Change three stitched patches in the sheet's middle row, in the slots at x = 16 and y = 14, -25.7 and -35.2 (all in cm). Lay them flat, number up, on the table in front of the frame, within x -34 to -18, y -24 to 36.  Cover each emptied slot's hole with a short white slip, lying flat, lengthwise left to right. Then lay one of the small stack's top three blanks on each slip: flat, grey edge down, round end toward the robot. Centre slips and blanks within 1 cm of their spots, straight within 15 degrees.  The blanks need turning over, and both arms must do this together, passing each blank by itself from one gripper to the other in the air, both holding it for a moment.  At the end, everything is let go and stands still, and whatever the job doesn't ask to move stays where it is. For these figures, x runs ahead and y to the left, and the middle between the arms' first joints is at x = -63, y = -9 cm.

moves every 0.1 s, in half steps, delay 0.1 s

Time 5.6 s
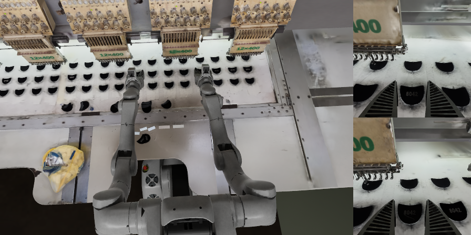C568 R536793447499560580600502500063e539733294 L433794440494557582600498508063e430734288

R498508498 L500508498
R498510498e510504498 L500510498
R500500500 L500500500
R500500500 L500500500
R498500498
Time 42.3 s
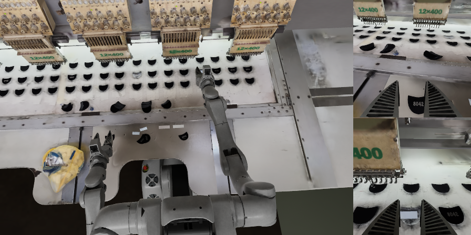C568 R535787445495555584600502505049e546738288 L398785338485557581598498520056e421726187

R501498480498500500514
R503504479498500500507
R501502484
R501504484
R501504484
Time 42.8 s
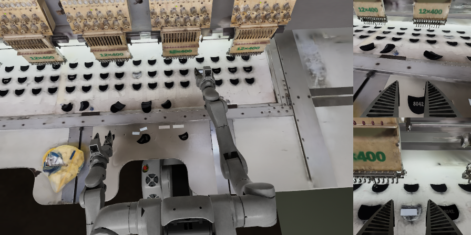C568 R535785441495554584600502505069e546740285 L398785338485557581598498520056e421726187

R499504484
R500504488
R501506492
R499508494
R499508494
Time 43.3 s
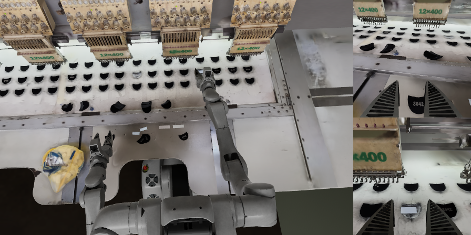C568 R536784440495554584600502505069e547741284 L398785338485557581598498520056e421726187

R499508494
R499506496
hold
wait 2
R517502503498498500500
R534504508
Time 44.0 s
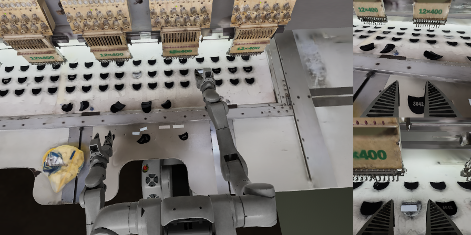C568 R536785439495555583600502505069e548741284 L398785338485557581598498520056e421726187

R556502517498496498500
R564504520496494499500
R570502519
R564500518498496498500
R549500516
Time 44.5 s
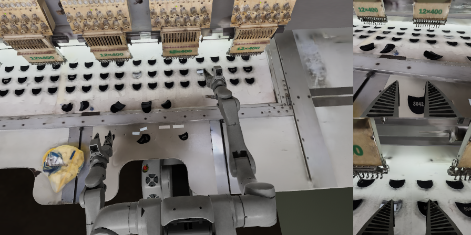C568 R550788442492558581600502509069e556740288 L398785338485557581598498520056e421726187

R547496516498498500500
R533496513498498500496
R526496512
R511498506
R503494506
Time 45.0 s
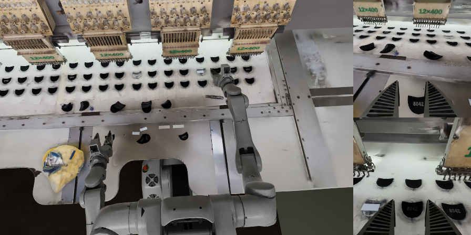C568 R559789444491560580599501510065e561738291 L398785338485557581598498520056e421726187

R499492506
R499492506
R499492504
R499494504
R498496502
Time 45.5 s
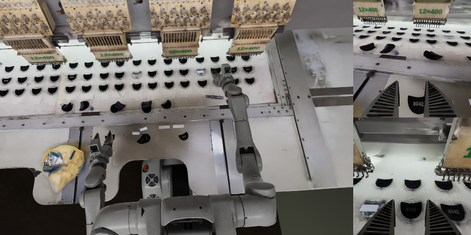C568 R559788444491560580599501510065e562738292 L398785338485557581598498520056e421726187

hold
hold
hold
R500506510
R501512518
R498508512
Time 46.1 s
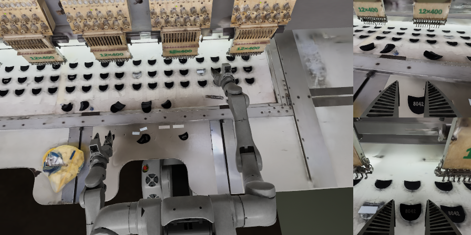C568 R560789446491559580599502510065e562737293 L398785338485557581598498520056e421726187

R495510509500498500496
R495514507
R499516506
R499510504
R496508503
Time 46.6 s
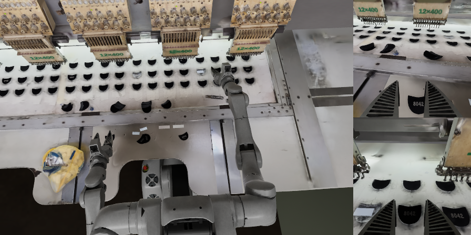C568 R560791448490559580599503510061e561736295 L398785338485557581598498520056e421726187

R496510501
R496510501
R496508499
R496506499
R496506499
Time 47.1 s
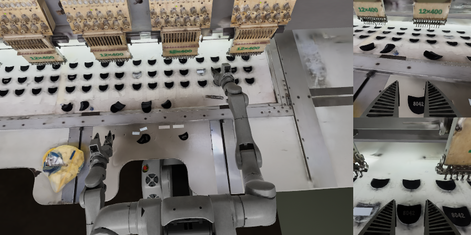C568 R560793448490559580599503510061e561736295 L398785338485557581598498520056e421726187

R496508499
R496506499
R494506499
R494506499
R496506499
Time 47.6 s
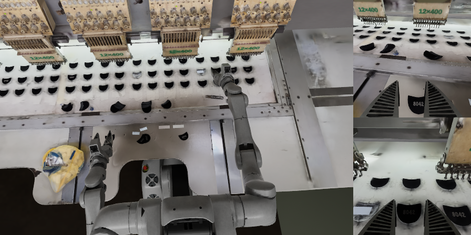C568 R560794448490559580599503510061e561736295 L398785338485557581598498520056e421726187

R496504499
R496504499
R496504499500500498495
R496504499500500498495
R498504498500500500495
R498504498500500500495
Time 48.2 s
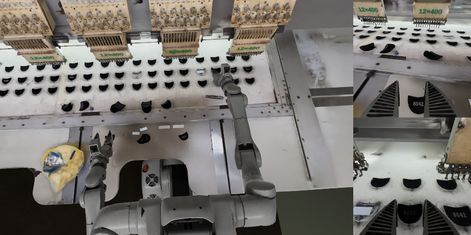C568 R560794449490559580599502510056e560736295 L398785338485557581598498520056e421726187

R500504498500500500495
R500502498500500500495
R500502498500500500495
R500502498498500500495
R500504498498500500495
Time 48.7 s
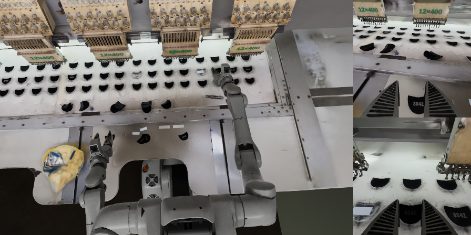C568 R559794449491559580599502510046e560736295 L398785338485557581598498520056e421726187

R500502498498500500495
R500502498500500500495
R500502498500500500509
hold
hold
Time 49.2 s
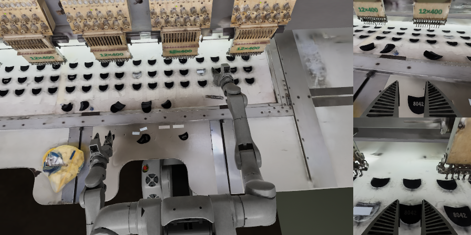C568 R559794449491559580599502510046e560736295 L398785338485557581598498520056e421726187

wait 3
R500498498
R500492498
R498476490
R497458482
R494456463500500500500
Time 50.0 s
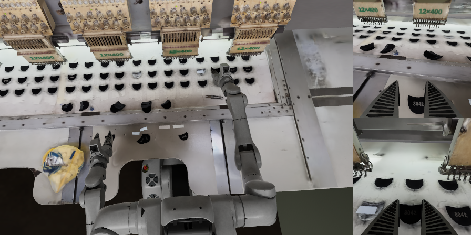C568 R558791447490559580599502511046e561737293 L398785338485557581598498520056e421726187

R491462447
R494474450500498500500
R491486447
R487490437500498500500
R486494440
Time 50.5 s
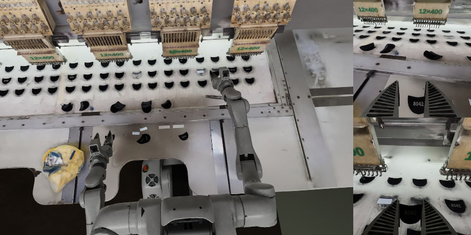C568 R554783435488559580599502513046e562743283 L398785338485557581598498520056e421726187

R486498440500498500500
R483500434500496500500
R485502438
R490502439
R487500433500498500500
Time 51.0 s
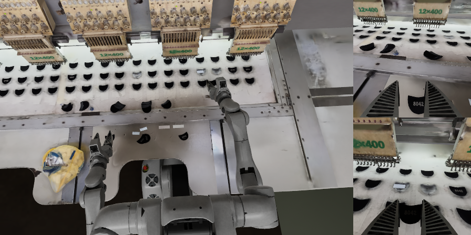C568 R548782419486559579599502516046e563748270 L398785338485557581598498520056e421726187

R485502438
R488502439500498500500
R485500434
R485502438500498500500
R481502436500496500500
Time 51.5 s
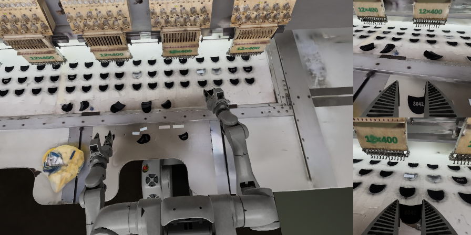C568 R543782403484559579598502518046e563750256 L398785338485557581598498520056e421726187

R478502433
R483504438500496500500
R483502438
R481498434500496500500
R482498440
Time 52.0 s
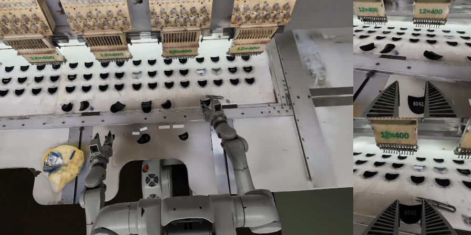C568 R538783387481559578598503522046e564751241 L398785338485557581598498520056e421726187

R486500440
R483498436502498498500
R484498440e521486442
R486500440500496500500
R483502436
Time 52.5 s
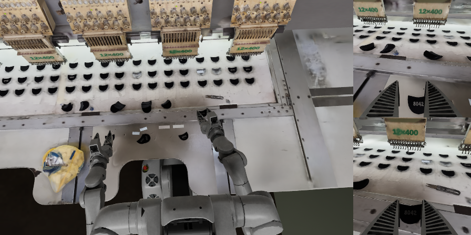C568 R532783371479560578597502524046e566748225 L398785338485557581598498520056e421726187

R482504440
R484512442502498498500
R486516442
R489518445500496500500
R495510468
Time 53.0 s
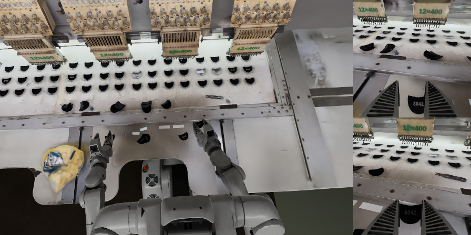C568 R527786356477560577596503527046e570742211 L398785338485557581598498520056e421726187

R497514482
R498518486
R497522484
R500518488
R501514492
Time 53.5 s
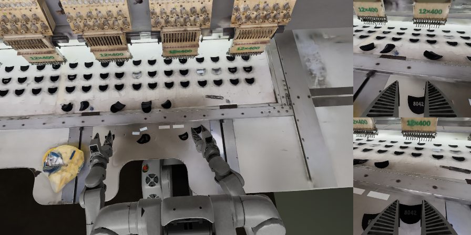C568 R525791350475560576596503528046e572738205 L398785338485557581598498520056e421726187

R501510494
R503508495
R504506497
R502506498
R502506498
